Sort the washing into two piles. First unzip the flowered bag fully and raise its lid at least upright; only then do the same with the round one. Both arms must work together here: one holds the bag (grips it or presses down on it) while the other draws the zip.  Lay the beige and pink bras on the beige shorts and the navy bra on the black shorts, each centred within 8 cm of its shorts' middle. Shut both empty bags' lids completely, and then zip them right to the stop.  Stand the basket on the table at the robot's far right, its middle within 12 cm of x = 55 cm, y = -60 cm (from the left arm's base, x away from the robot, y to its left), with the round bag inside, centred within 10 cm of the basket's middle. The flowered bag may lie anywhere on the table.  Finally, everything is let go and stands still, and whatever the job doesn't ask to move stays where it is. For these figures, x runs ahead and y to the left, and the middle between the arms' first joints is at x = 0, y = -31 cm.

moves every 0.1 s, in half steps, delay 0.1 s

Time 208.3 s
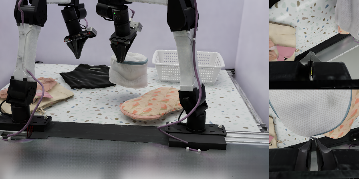C521 R487586541509595529591504459013 L442591565532593482585464462000

R449510518509522493490 L528510504478464498500
R443516519510522495490 L530512503476462496500
R443522519510522495490 L531514505476460496500
R450524520510522495490 L529516506476464496500
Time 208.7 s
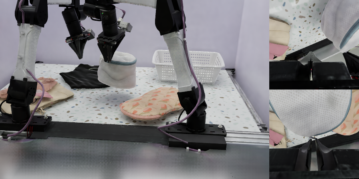C521 R474586542507595530588508454013 L444591565534592480590462479000

R462544521505518488490 L531520507474460498500
R473562518500516482490 L533522505472456498500
R488572519500514478490 L537524505468450499500
R497578514500512478490 L537522505468448497500
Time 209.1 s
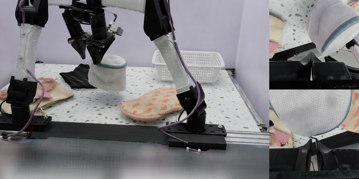C521 R463591544508595529585509448013 L448591564538590479592462502000

R507574511500510478490 L539520507468446497500
R509566513500508480490 L537518509470450497500
R513558513500508480490 L531514509476458496500
R515560513502506482490 L529510510480464496500
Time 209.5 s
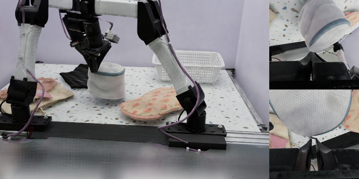C521 R461599544513596526584503446013 L451594564542588476590465527000

R515554513503506484490 L525508508482468496500
R515548513505506488490 L523506508484472495500
R517546511505506488490 L521504508488476495500
R519548508505506486490 L519502506490478495500
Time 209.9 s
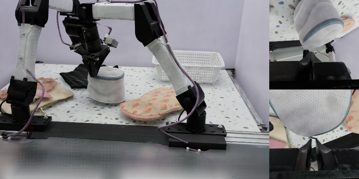C521 R460604544515595526584501445013 L454595564544586476585469542000

R519542508503504488490 L515500507492484495500
R519534508503504488490 L518498504490480495500
R521530508503504488490 L522496504488474495500
R521528506503504488490 L524498504486470495500
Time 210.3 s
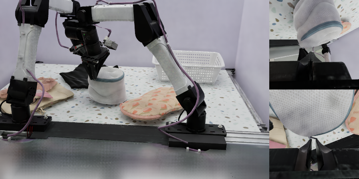C521 R460606544516595526584501445013 L455596564545586476581471551000

R521528506503504488490 L520496502490476495500
R521528506503504488490 L516492505494484495500
R521524506501504488490 L512492505497490494500
R514516505501504492490 L512492505497494494500
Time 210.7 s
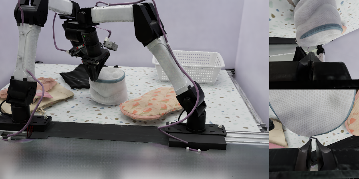C521 R460607545517595527584501445013 L456597564547585476576475560000

R510512503499504494490 L510494503499496494500
R510510503499502494490 L510494503499498492500
R508508501 L508494501499500494500
R506508499 L504496502
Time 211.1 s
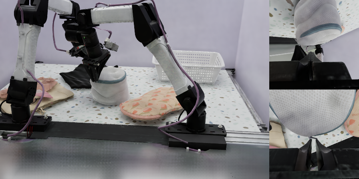C521 R461608545519594528583500444013 L457596565548584477574474562000

R504506498
R502504498
R502504498
R502504496
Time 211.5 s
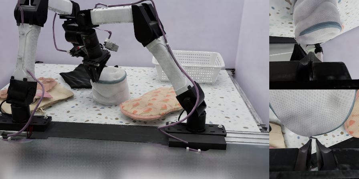C521 R462609546520594528583499444013 L458596565550583477574473562000

R502504496
R502504496
R502502498
R502502498
R502502496
R502502496
R500502496
L506526505
L511546509
L513556511
L511568509
L510566505
L512560503
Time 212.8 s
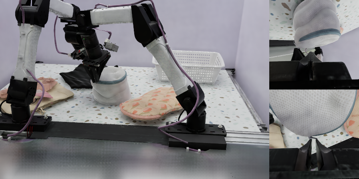C521 R462609545521594528583498444013 L459601566551583478574472562000

L512552501
L510544499
L506540497
L502538498497498506500
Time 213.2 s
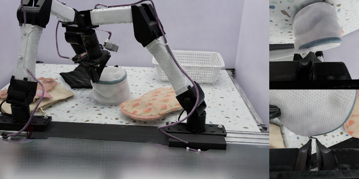C521 R462609545521594528583498444013 L459605567551583478574471561000

L498540496495498508500
L495542494495498508500
L494544495495500510500
L493540493495500510500
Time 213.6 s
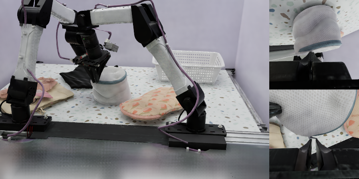C521 R462609545521594528583498444013 L460607568551583479574471561000

L493538493495500510500
L493538493495498510500
L493538493495498510500
L493538493495498510500
L494536495497500510500
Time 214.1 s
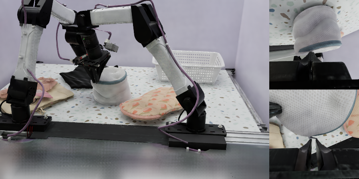C521 R462609545521594527583497444013 L460607568551583478573471562000

R496498502 L494532497497500510500
R496498504 L494528499499502510500
R497496506 L492526497499502510500
R496498504 L492526497499502510500
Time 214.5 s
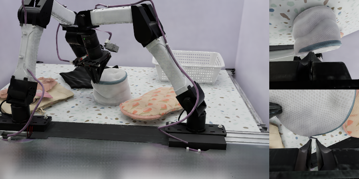C521 R463609545522594526583496444013 L460608567551583478573472563000

R496498504 L492526495499502510500
R496496504 L492526495499502510500
R496498504 L492524495499502510500
R498498502 L492524495499502510500
R498498502 L492524495499502510500
R498498502 L492524495499504510500
R498498502 L492524495499504510500
R498498502 L492524495499504508500
R498498502 L492524495499504510500
L492524495499504510500
R498498502 L492524495499504510500
L492524495499504510500
L492524495499504510500
R508498497502484502505 L488528499501502510505
R520496494500468502500 L486534503501500510500
R529496491500454502500 L486532501503502510500
R532496493500444500500 L486532501501502510500
R534496495498440498500 L484532501501502512500
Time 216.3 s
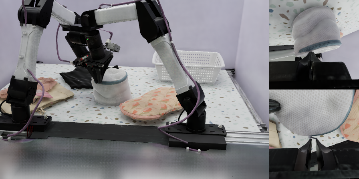C521 R465609544517594530589499454014 L460608568552582478572471563000

R534494497498436498500 L484532501501502512500
R532494499496434498500 L484532501501502512500
R532494503496432500500 L484532501501502512500
R531494505496432500500 L484532501501502512500
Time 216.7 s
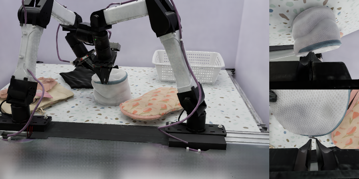C521 R470609542510594534597499475014 L461608568552582478572471563000

R529494510498430500500 L484532501501502512500
R527494512498430500500 L484532501501502512500
R527494516498430500500 L484532501501502512500
R526494518498430502500 L484532501501502512500
